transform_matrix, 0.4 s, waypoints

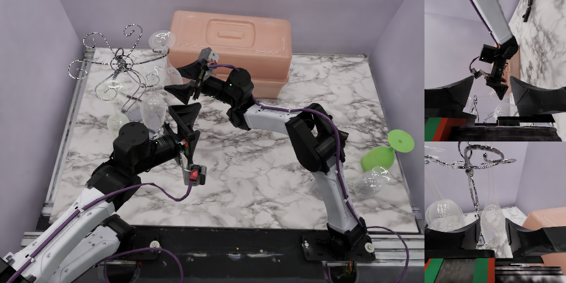R 431 175 225, 28 94 22, 96 -29 4, 56. L 243 99 288, 51 -85 -12, -22 1 -98, 91. Camera -170 86 936, 49 -3 -87, 0 -100 3
right matrix: -0.102 0.956 0.275 0.431 -0.198 -0.291 0.936 0.175 0.975 0.041 0.219 0.225; gripper: 0.056
left matrix: -0.831 -0.217 0.512 0.243 -0.526 0.008 -0.850 0.099 0.181 -0.976 -0.121 0.288; gripper: 0.091

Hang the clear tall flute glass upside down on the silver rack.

right matrix: -0.103 0.949 0.297 0.441 -0.283 -0.314 0.906 0.187 0.953 0.010 0.301 0.242; gripper: 0.016
left matrix: -0.831 -0.218 0.512 0.243 -0.526 0.008 -0.850 0.099 0.181 -0.976 -0.121 0.288
